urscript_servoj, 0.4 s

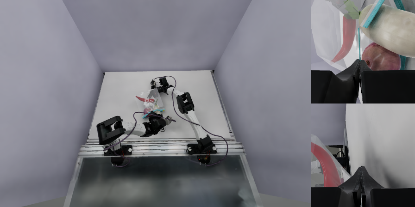R joints 25 163 131 -10 -72 40, 446 92 32, -20 96 -20, 20 -16 -97, 0. L joints -69 96 39 16 -54 45, 262 50 95, 91 -12 -39, -40 -13 -91, 1. Camera -152 13 951, 50 1 -87, -1 -100 -2
servoj([0.4374, 2.8401, 2.2905, -0.1664, -1.2586, 0.7053]) # right
rq_move(255) # right
servoj([-1.2075, 1.6678, 0.6853, 0.2713, -0.9481, 0.7817]) # left
rq_move(251) # left

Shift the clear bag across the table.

servoj([0.4395, 2.8303, 2.2866, -0.1496, -1.2553, 0.7096]) # right
servoj([-1.2115, 1.6652, 0.6823, 0.2680, -0.9676, 0.7738]) # left
rq_move(255) # left
